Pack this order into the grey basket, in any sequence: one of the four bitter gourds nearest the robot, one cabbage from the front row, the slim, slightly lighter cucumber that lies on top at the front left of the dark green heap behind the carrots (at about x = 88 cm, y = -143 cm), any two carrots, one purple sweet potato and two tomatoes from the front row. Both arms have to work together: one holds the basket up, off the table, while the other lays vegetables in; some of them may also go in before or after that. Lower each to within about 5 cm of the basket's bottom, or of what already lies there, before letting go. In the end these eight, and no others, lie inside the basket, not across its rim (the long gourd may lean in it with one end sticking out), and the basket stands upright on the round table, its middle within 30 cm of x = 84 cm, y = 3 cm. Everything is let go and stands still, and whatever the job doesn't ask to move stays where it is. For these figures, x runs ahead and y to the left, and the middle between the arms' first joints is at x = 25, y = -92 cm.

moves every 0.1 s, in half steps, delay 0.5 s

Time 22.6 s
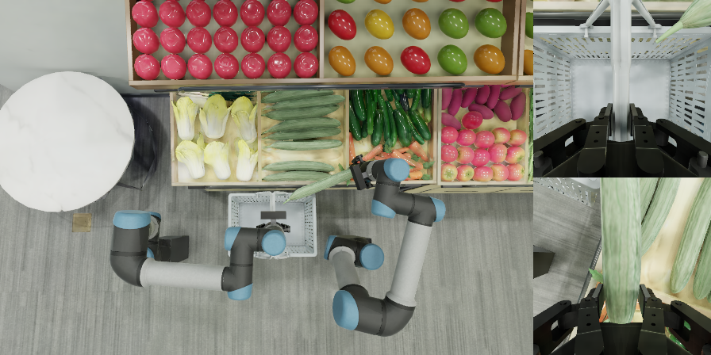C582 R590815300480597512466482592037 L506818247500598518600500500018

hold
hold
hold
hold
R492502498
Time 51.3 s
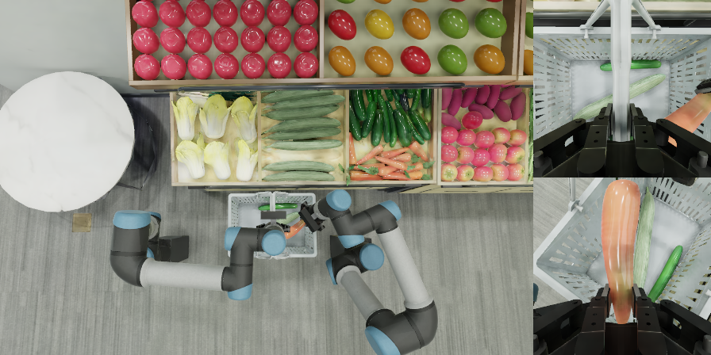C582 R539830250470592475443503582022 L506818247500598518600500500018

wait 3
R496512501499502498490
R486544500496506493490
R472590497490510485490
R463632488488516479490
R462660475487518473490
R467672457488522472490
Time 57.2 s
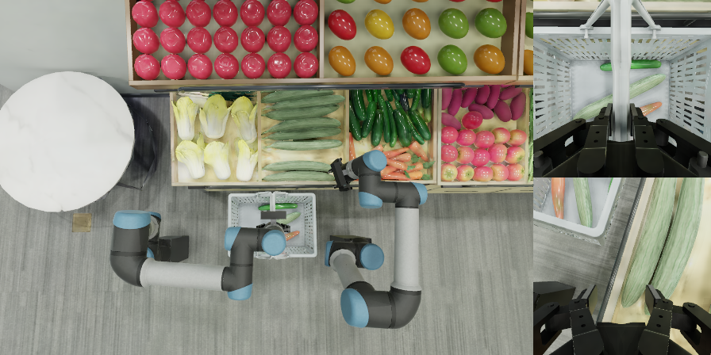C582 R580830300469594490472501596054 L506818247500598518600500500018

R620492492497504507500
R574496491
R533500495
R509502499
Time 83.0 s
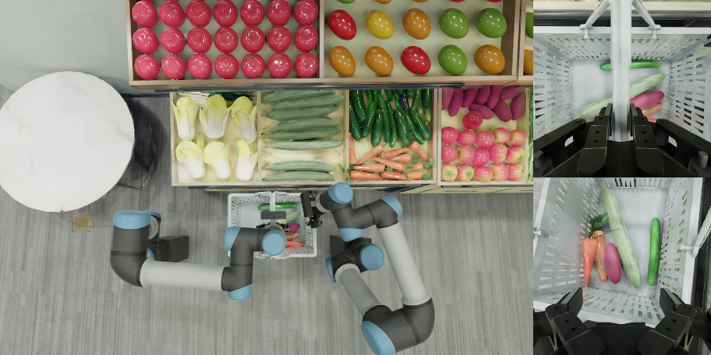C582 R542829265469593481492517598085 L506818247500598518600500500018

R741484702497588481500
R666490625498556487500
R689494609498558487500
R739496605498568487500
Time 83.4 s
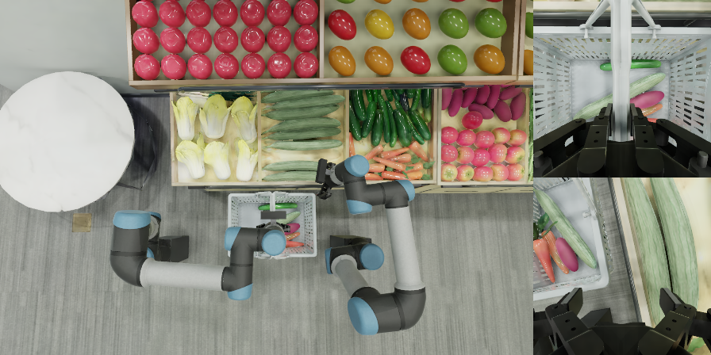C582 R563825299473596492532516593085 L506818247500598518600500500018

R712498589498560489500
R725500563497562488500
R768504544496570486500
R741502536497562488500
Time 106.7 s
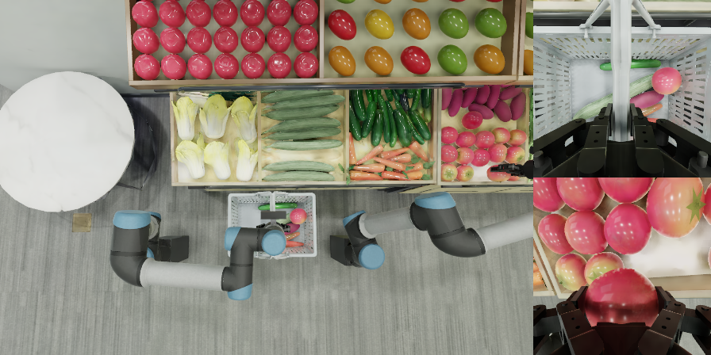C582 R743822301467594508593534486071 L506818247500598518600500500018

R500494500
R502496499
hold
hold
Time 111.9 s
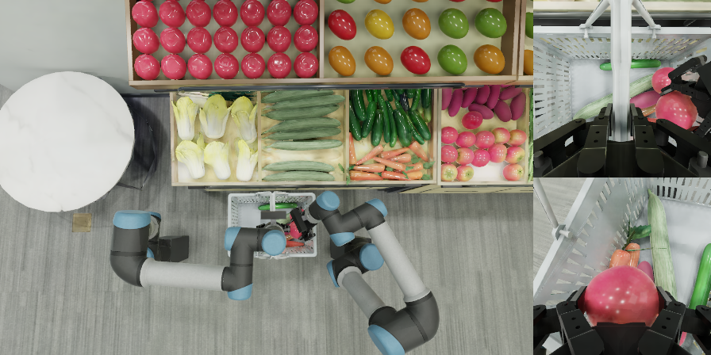C582 R531853239474586455456531585071 L506818247500598518600500500018

hold
hold
R500500500500500500514
R502498499500500500514
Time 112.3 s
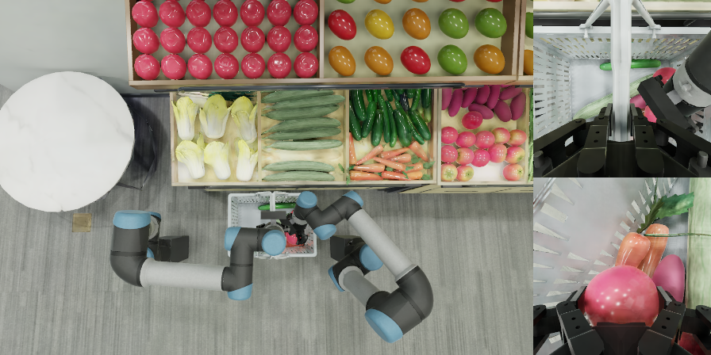C582 R531868232487584447450541576071 L506818247500598518600500500018

R502498499500500500514
R500498500500500500509
R501488509501506497500
R502478521502512496500
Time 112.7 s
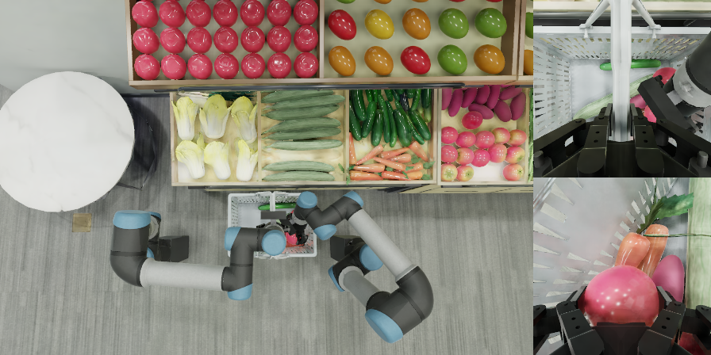C582 R531868232487584447450541576071 L506818247500598518600500500018

R504458538507524496500
R505446547508530494500
R508430555510538493500
R511426555508538494500
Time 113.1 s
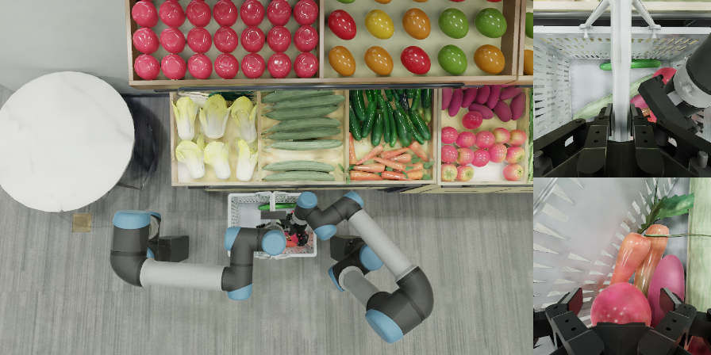C582 R531868232487584447450541577085 L506818247500598518600500500018

R515422555508540494500
R517420551508540494500
R521420546507542493500
R525420544508542494500
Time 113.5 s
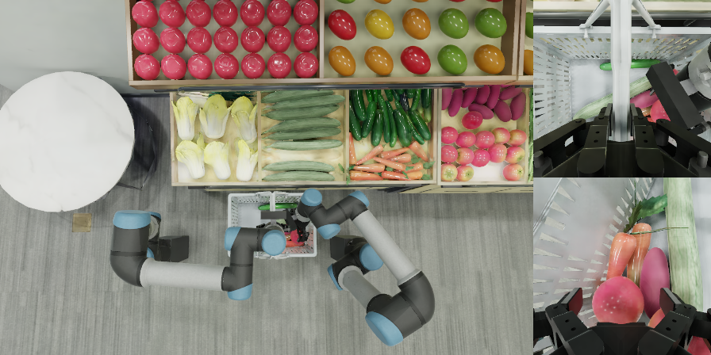C582 R532859240482586453466539586085 L506818247500598518600500500018

R533414535508540494500
R539408529511536495500
R554402509512522497500
R566402494515512497500
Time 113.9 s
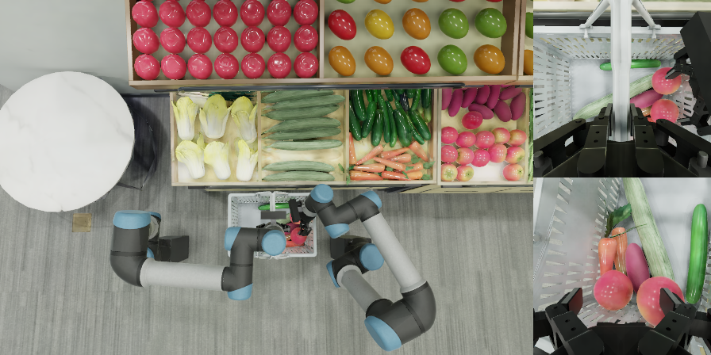C582 R535845249474589463490535593085 L506818247500598518600500500018

R573400483518504498500
R573400483518502498500
R571400481518500498500
R573402480518502498500
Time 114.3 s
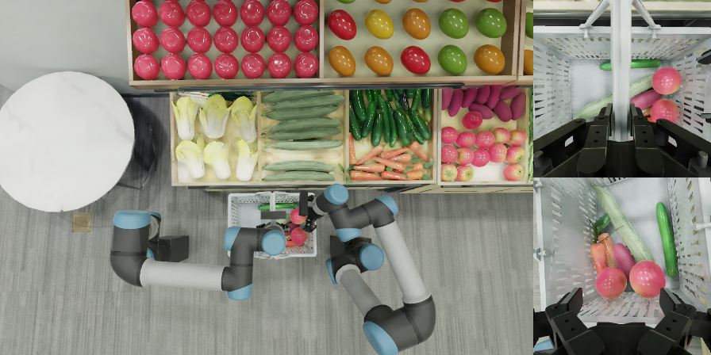C582 R541830254470592475512530595085 L506818247500598518600500500018

R567410481517502496500
R564416484515502497500
R545436489511500498500
R535452491509502499500
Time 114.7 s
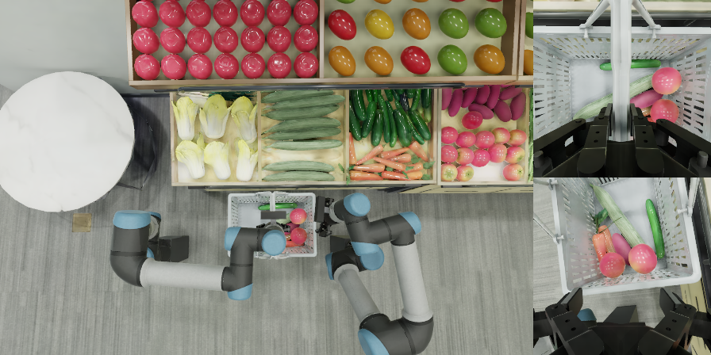C582 R555812251471595485514520597085 L506818247500598518600500500018

R516476494
R508488497
hold
hold
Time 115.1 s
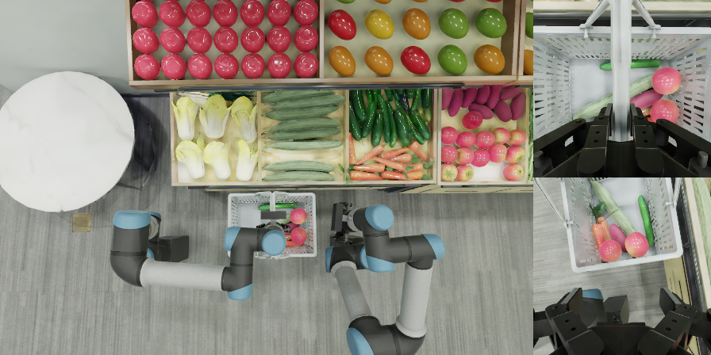C582 R566797248473596494515510598085 L506818247500598518600500500018

L489490498
L454464492497500499490
L403430485
L350400481494500499490
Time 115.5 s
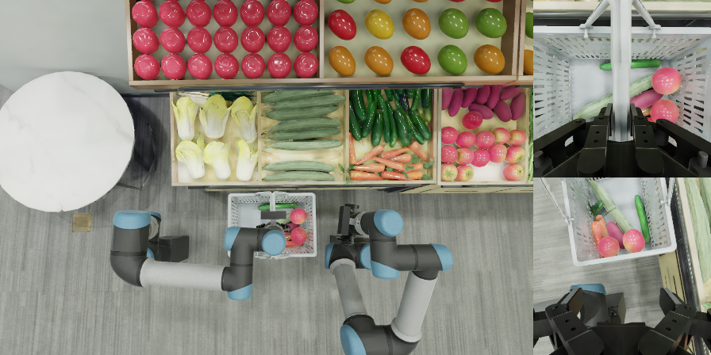C582 R568794247473596496516508598085 L506818247500598518600500500018

L310388479492500498490
L279388480489500498490
L263402481491500497490
L261422485492500498490
L273446489492500498490
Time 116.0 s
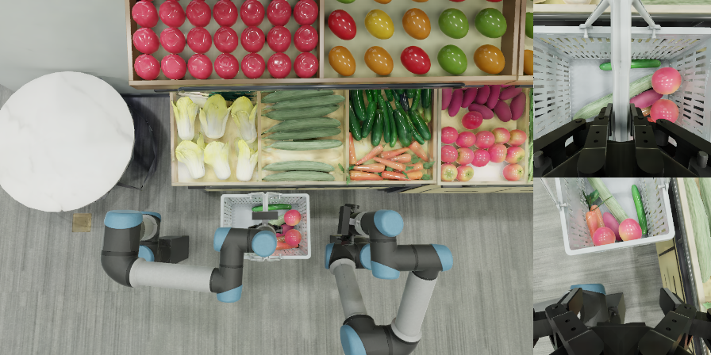C582 R568794247473596496516508598085 L492808245500599516600500500017

L302466493493500500490
L345484496494500499490
L402494498
L456500498
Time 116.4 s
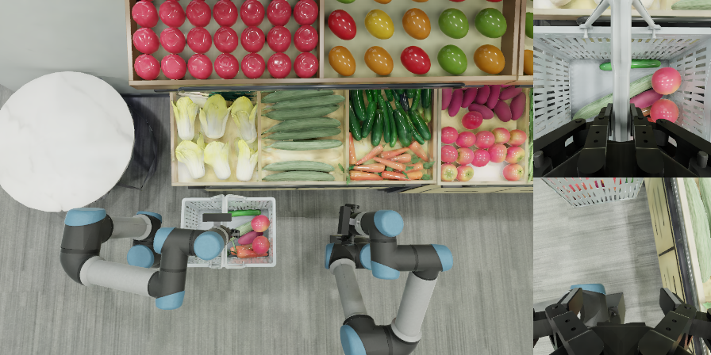C582 R568794247473596496516508598085 L450789242502599510600498500018

L489500498
hold
hold
hold
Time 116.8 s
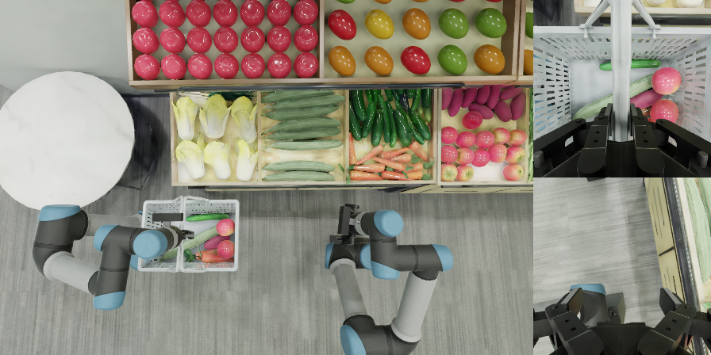C582 R568794247473596496516508598085 L420784241503600506600497500018

hold
L497496507
L488480522
L471456546501500497490
L452430568501500494490
L432412585503500493490
L410400592506500494490
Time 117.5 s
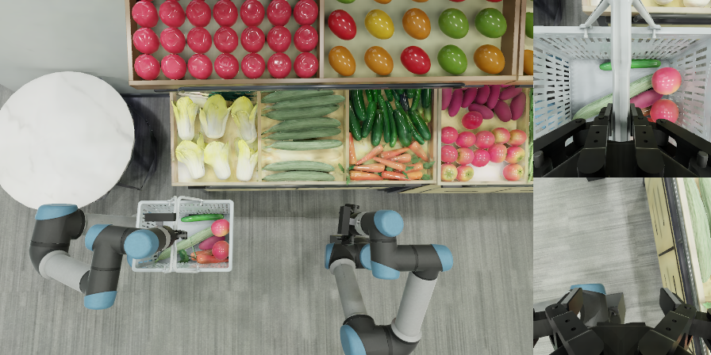C582 R568794247473596496516508598085 L418784241502600506600498500018

L387394590508500494490
L367392582511500495490
L353394568512500497490
L345400549512500497490
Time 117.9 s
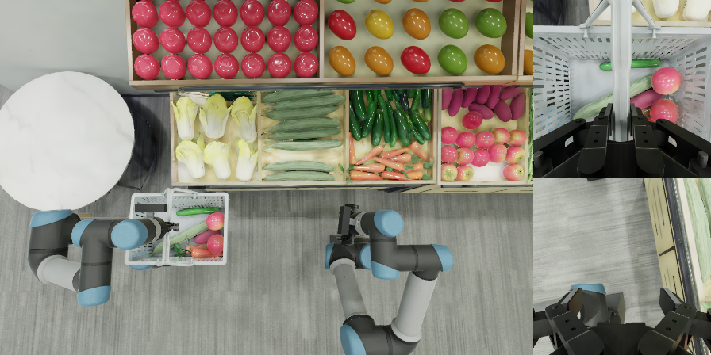C582 R568794247473596496516508598085 L411774252505600507600495500018

L345408527512500499490
L353420507513500501490
L370434493512500504490
L392448486512500504490
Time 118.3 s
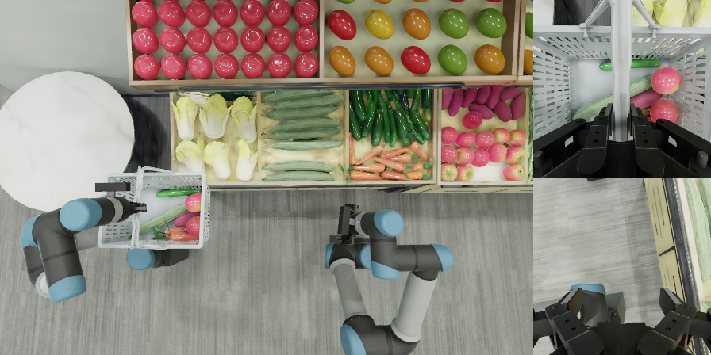C582 R568794247473596496516508598085 L388754267508599513600492500018

L420462484508500504490
L451476487
L479490495
L494498499
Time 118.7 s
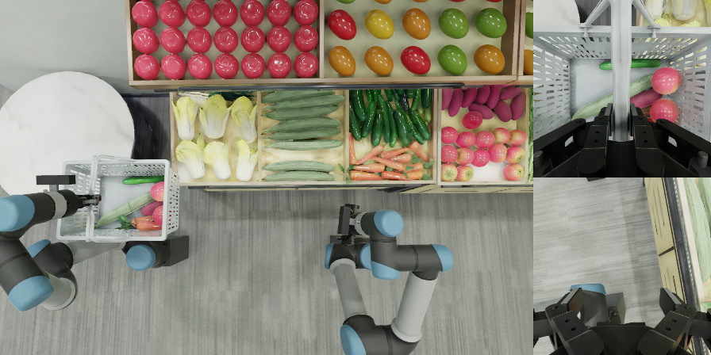C582 R568794247473596496516508598085 L361739270508598521600492499018

hold
hold
hold
hold
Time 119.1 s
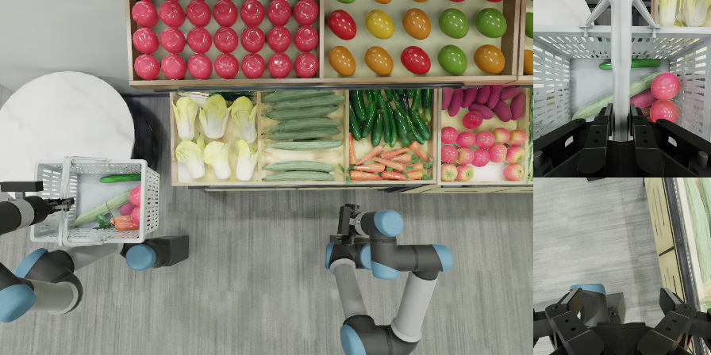C582 R568794247473596496516508598085 L350734267506597524600494499018

L504500509502498499490
L512506535500492500490
L517518575498484501490
L515534620497476502490
L502552658498470501490
L477574689498464504490
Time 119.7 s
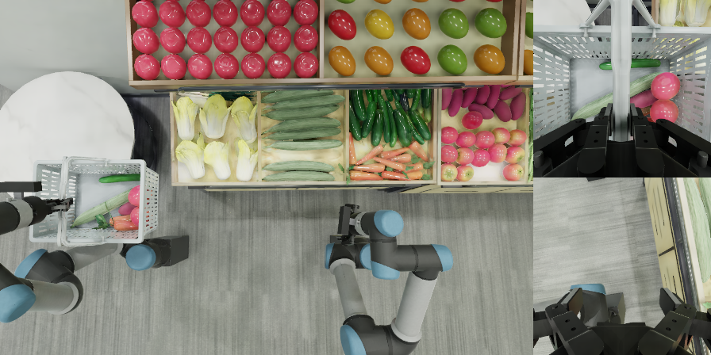C582 R568794247473596496516508598085 L350734268506597524600494499018

L439600710497460502490
L390628716495456503490
L338654708496454501490
L381608628497470502490
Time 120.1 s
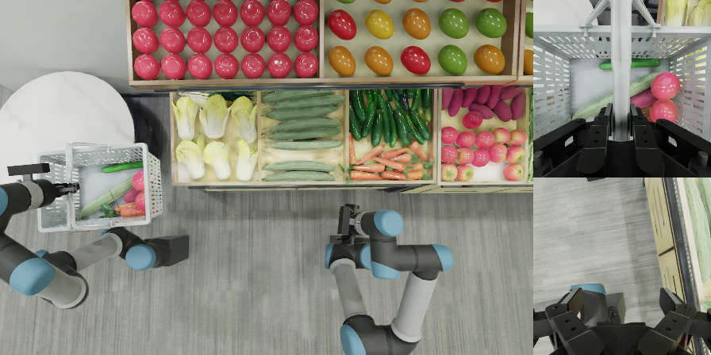C582 R568794247473596496516508598085 L352739286502597524599495512018

L352620606496470501490
L313646594496466501490
L332630579496470501490
L327632547498472501490
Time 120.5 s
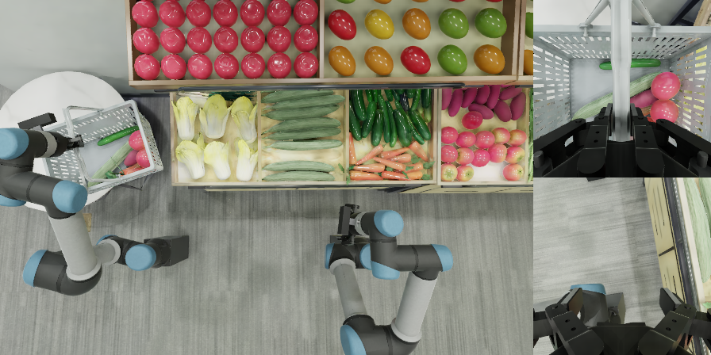C582 R568794247473596496516508598085 L335760325495598521592497538018

L302650525497470499490
L324632517497474499490
L340620494496476501490
L340624477497476499490
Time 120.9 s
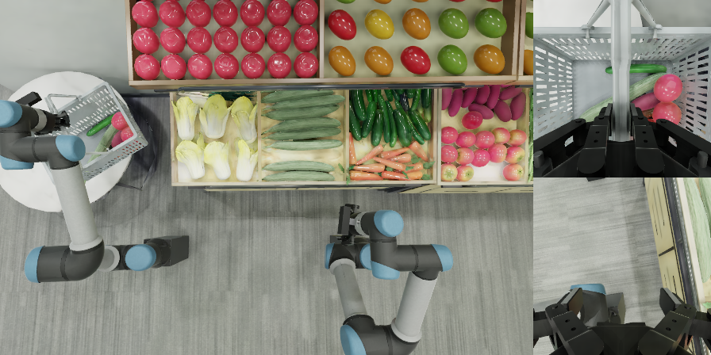C582 R568794247473596496516508598085 L304785343490598517582498557018

L303654459497470499490
L353616454497478499490
L413572467497488499490
L463532484
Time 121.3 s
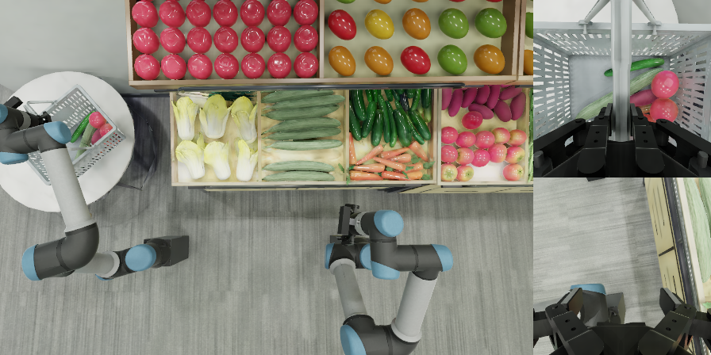C582 R568794247473596496516508598085 L277805346488598515573499568018

L492510496
hold
hold
hold
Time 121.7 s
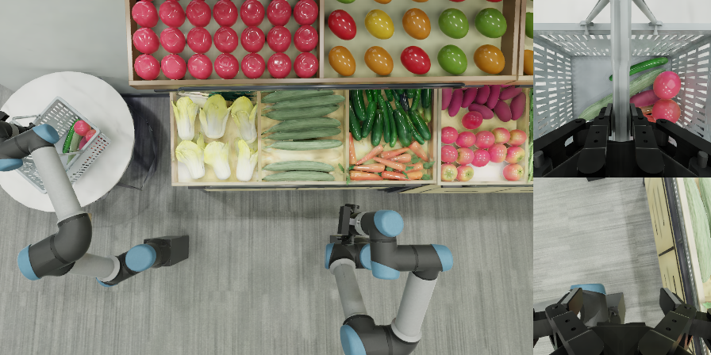C582 R568794247473596496516508598085 L247828339486598511562500579018

hold
L500512500
L500524500
L500532500
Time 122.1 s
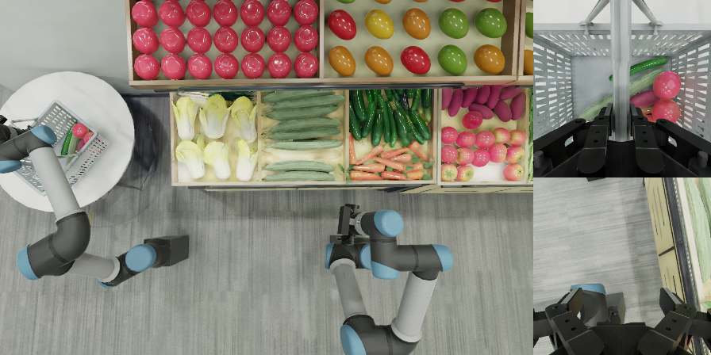C582 R568794247473596496516508598085 L246830339486599510562500579018

L500524500
L500524500
L500528500
L500528500
L500522500
L500520500
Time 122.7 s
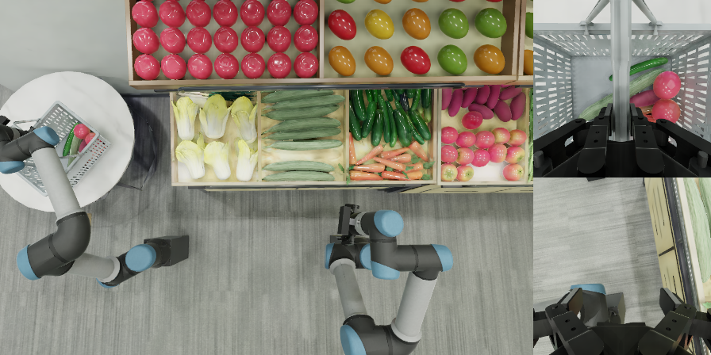C582 R568794247473596496516508598085 L246834339486599511562500579018

L500516500
L500508500
L500502500500500500521
L500502500500500500521
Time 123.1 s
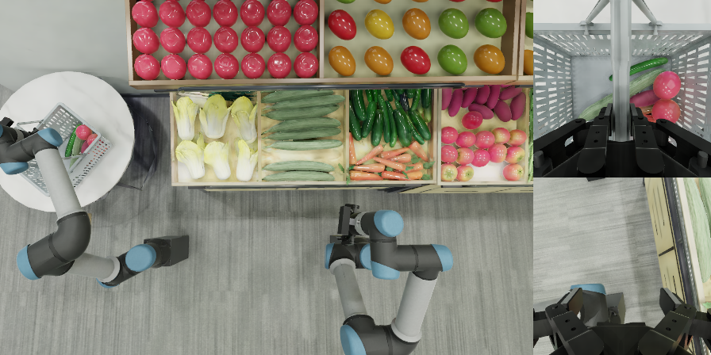C582 R568794247473596496516508598085 L246838339486598511562500579018

L500502500500500500521
L500502500500500500512
hold
hold
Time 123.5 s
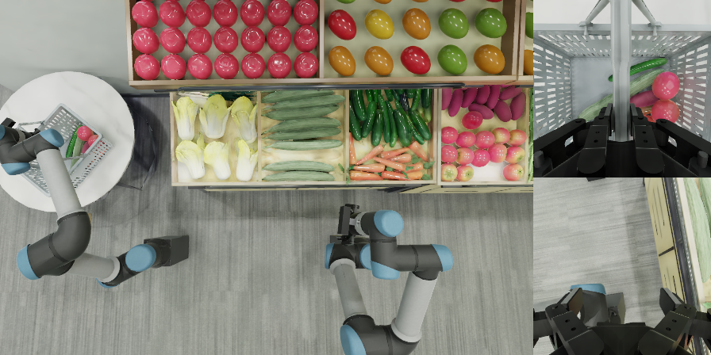C582 R568794247473596496516508598085 L246840339486598511562500579018

hold
hold
hold
hold
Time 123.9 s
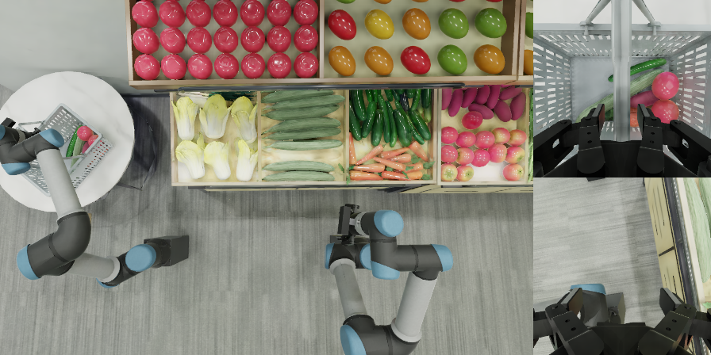C582 R568794247473596496516508598085 L246840339486598511562500579038

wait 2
L500500500500500500509
L500500500500500500509
L500482500500500500513
L500466500500500500505
L508436497500502500514
L517418493500504500510
L544410483501510497516
L565414475502514496508
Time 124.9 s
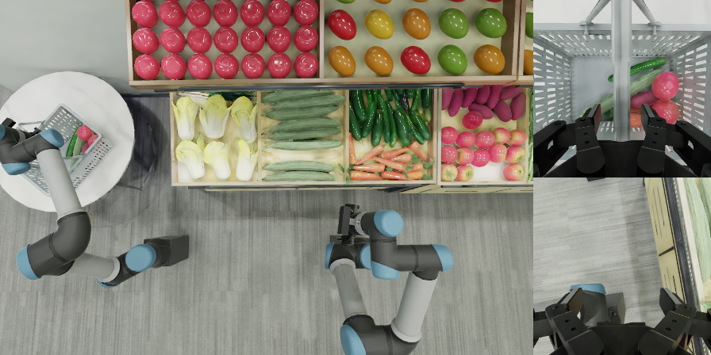C582 R568794247473596496516508598085 L246839338486598511562500579047

L581420470504518495515
L584422470504520495508
L576432470502518496513
L570438472501516497506
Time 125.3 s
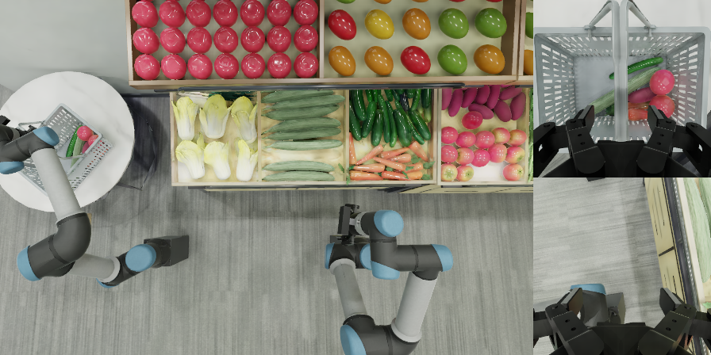C582 R568794247473596496516508598085 L249828337487599510564500577062

L552454480501512497508
L539464486501510497500
L520480494
L511486498
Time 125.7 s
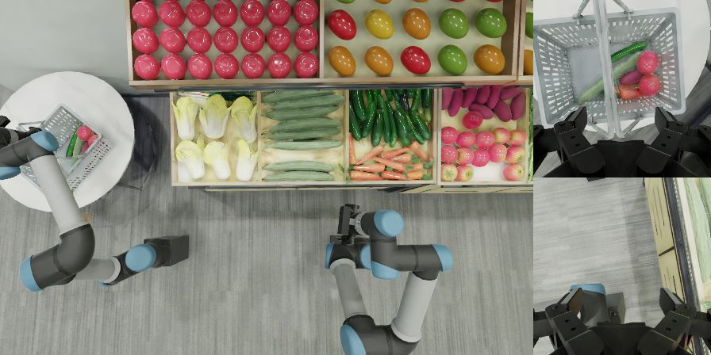C582 R568794247473596496516508598085 L264814332492599513572497569077

L503494501
L501494502
L500494500
L500494500
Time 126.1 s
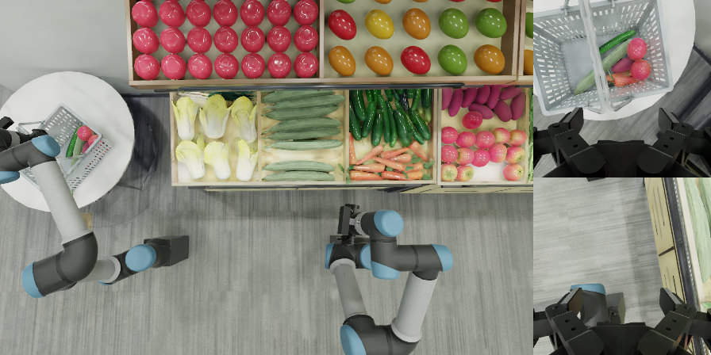C582 R568794247473596496516508598085 L271808329494599513576496564085

hold
hold
hold
L509498506
L531500520503502501500
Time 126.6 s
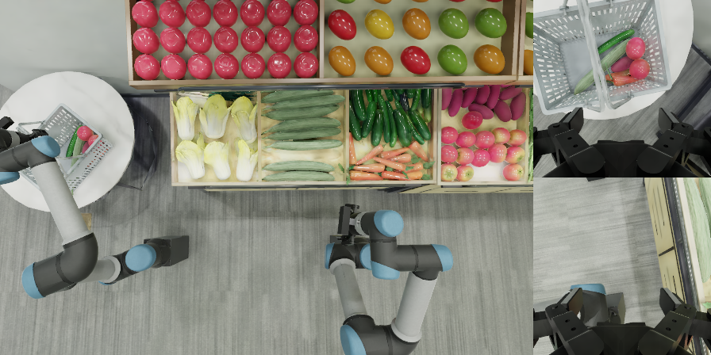C582 R568794247473596496516508598085 L271808329494599514576496564085

L561502541503506501500
L596504561504512499500
L631508576503516498500
L665510584503520498500
L697512585503522498500
L725512580505524497500
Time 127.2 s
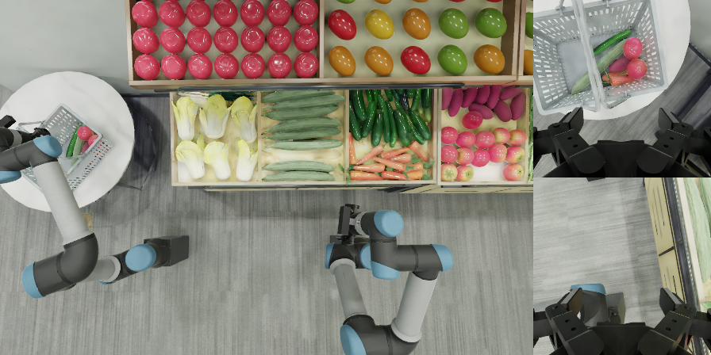C582 R568794247473596496516508598085 L276808332494599515577495563085

L749514566504526495500
L770516547503528493500
L785516523503530493500
L795516497504532492500
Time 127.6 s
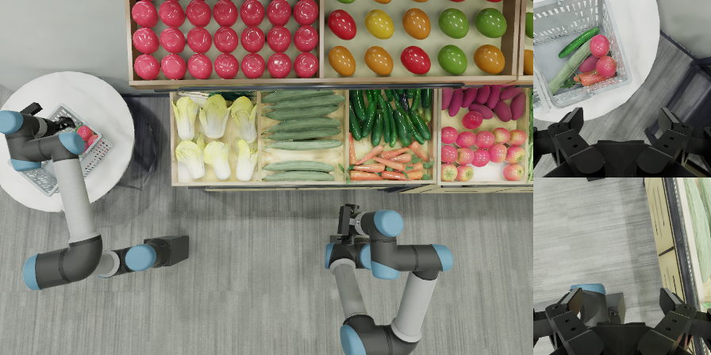C582 R568794247473596496516508598085 L304809347498598518584492553085

L797516469504532492500
L793518441502532492500
L780516415500530493500
L761516394499530491500
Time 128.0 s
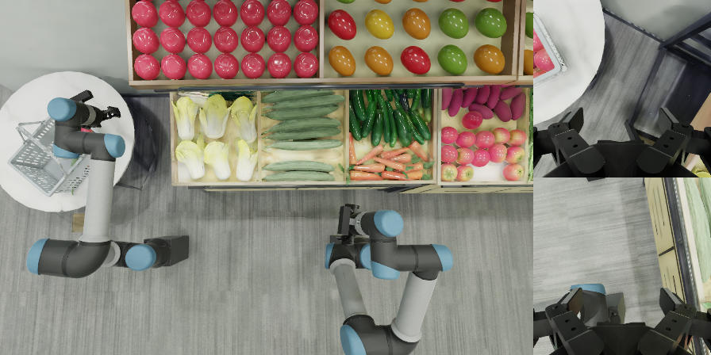C582 R568794247473596496516508598085 L352811357505598520592488537085

L741514379499528491500
L715516368497526492500
L688514364498524494500
L656514366498522494500
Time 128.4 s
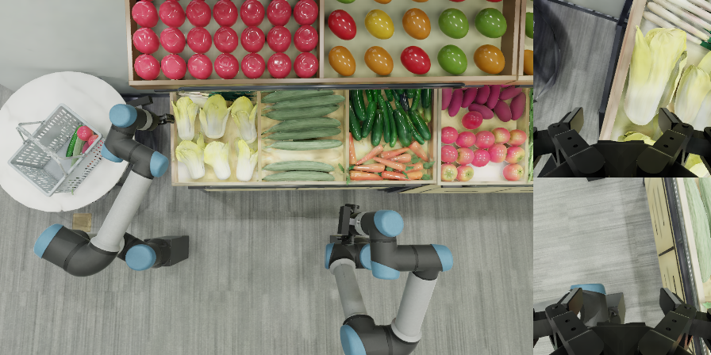C582 R568794247473596496516508598085 L406813348514597520597483517085

L629510377498520494500
L598510395498516497500
L570508422499510498500
L541508450499506498500
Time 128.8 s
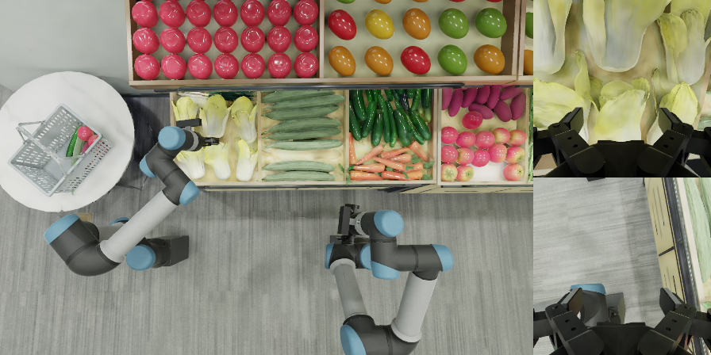C582 R568794247473596496516508598085 L447815325522596516597478501085

L517504479
L503504493
hold
hold
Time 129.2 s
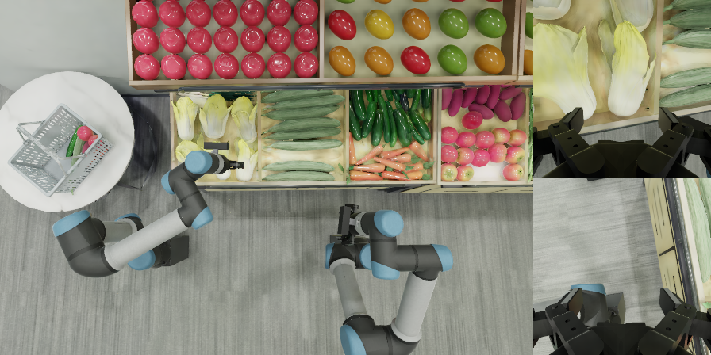C582 R568794247473596496516508598085 L468816305526596512596475490085

hold
hold
hold
hold
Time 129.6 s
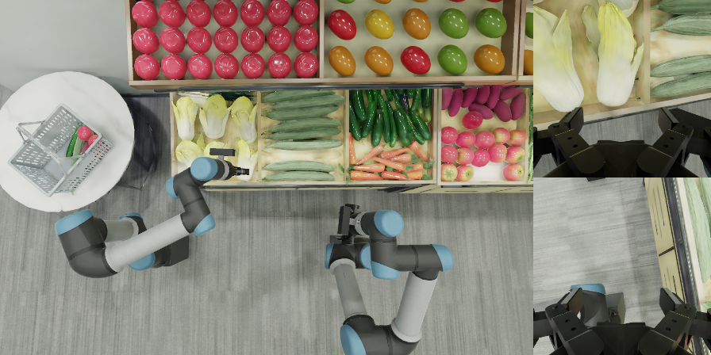C582 R568794247473596496516508598085 L470817302527596512596474489085

hold
L499512503502504499500
L501524504503508498500
L501528504505508497500
L501528502504508495500
L501528502504510495500
L501532502504512495500
L501532504504512495500
L501534504504510495500
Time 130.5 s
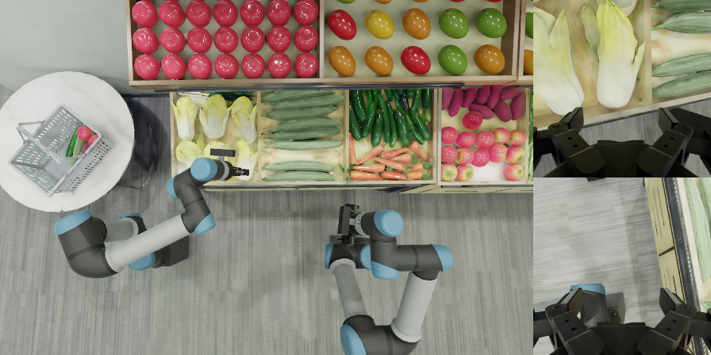C582 R568794247473596496516508598085 L470820303529595512595473485085

L499524503504508495500
L499524503504508495500
L499524503504510495500
L501532504504510495500
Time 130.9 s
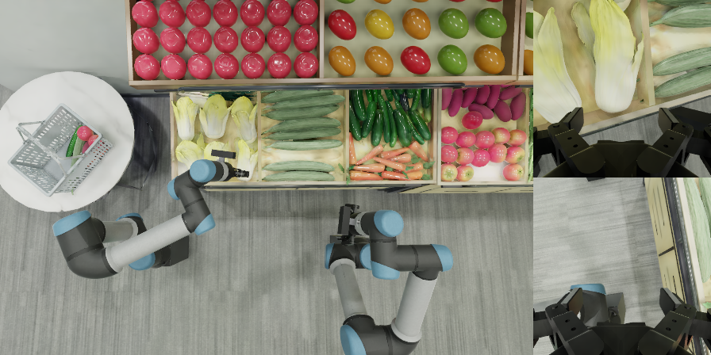C582 R568794247473596496516508598085 L470826303533594513593470479085

L501534504504510495500
L501534504504510495500
L501530504502510496500
L502530503503508498500
